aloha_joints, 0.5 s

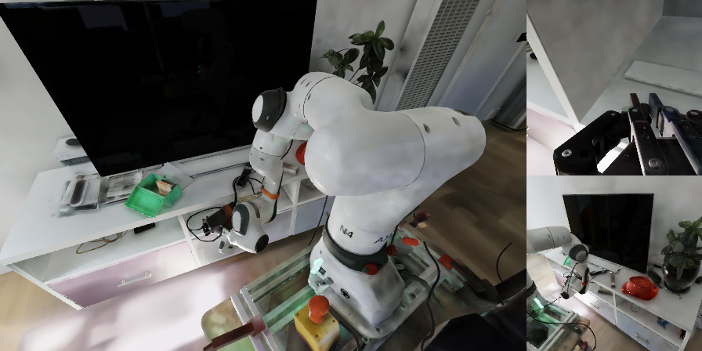R joints -17 94 21 -98 153 112 -20, 525 193 49, 87 31 -38, 29 -95 -11, 16. Camera -129 297 898, 62 -38 -68, -52 -85 0
[-0.294, 1.639, 0.361, -1.719, 2.675, 1.952, -0.343, 0.19]

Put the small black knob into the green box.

[-0.313, 1.388, 0.369, -1.989, 2.692, 2.123, -0.427, 0.00]
